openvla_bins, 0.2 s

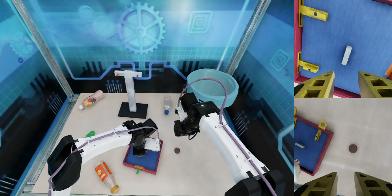R 162 167 676, -13 51 85, 98 -8 19, 19. L -28 272 750, 10 58 81, 1 81 -58, 29. Camera 807, -1 -69 -72

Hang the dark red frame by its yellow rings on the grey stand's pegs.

128 128 128 128 128 128 55 129 127 132 125 130 137 77
